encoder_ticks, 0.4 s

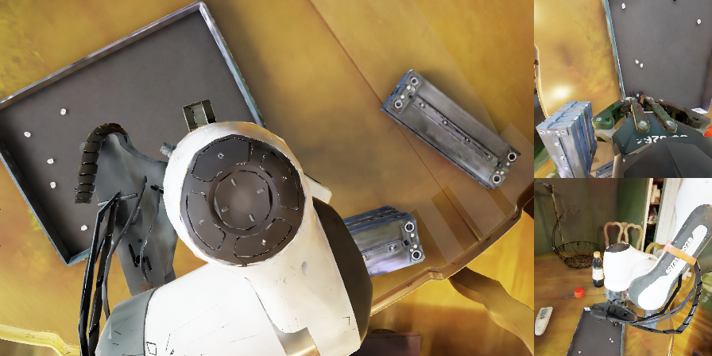R joints 11 34 7 -120 -11 154 98, 538 185 20, -1 0 -100, 95 30 -1, 15. Camera 583 223 681, -9 -15 -98, 2 -99 15
2177,2440,2126,681,1923,3804,3166,15

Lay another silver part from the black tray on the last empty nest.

2179,2445,2125,687,1924,3803,3171,0
